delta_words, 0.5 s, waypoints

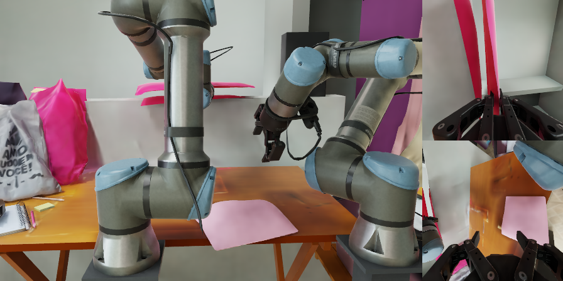R 135 209 916, -18 73 66, 18 68 -71, 88. L -20 60 1425, 5 -12 99, 4 -99 -12, 13. Camera 447, 0 20 98, 100 1 0

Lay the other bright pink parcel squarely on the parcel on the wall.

R left 34 down 100 near 111 tipaway 11 cw 3 tipleft 2 close 1 L left 8 down 35 away 37 tipaway 0 close 13
